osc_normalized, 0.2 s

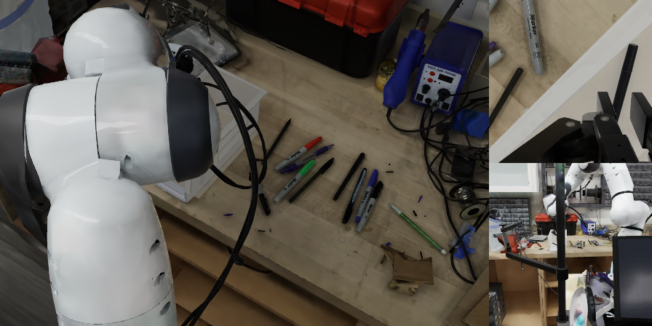R 529 323 103, 20 -27 -94, -60 73 -34, 19. Camera -100 -195 1072, 52 33 -79, 54 -84 0

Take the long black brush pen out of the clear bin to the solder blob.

[0.000, -0.001, -0.070, -0.007, 0.002, -0.004, 0.56]
